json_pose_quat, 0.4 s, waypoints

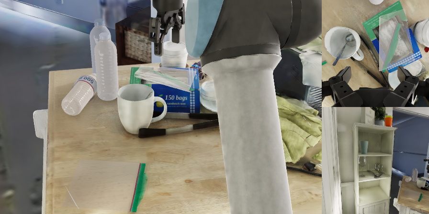R 568 -507 210, -1 0 -100, -4 -100 0, 85. Camera 46 555 751, 39 -76 -52, -89 -45 0
{"arm": {"position": [0.568, -0.507, 0.210], "rotation": [0.002, -1.000, 0.022, 0.003], "gripper": 0.085}}

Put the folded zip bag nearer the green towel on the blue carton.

{"done": true}
